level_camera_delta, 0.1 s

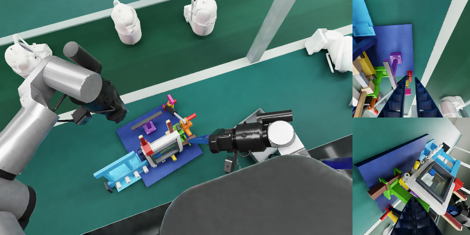R 52 779 194, -88 47 4, -43 -76 -48, 0. L -164 712 283, 20 97 12, -49 -1 87, 16. Camera 878, 0 94 33, 100 0 0

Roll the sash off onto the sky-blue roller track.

R492502501500500500500 L500500500500500500499
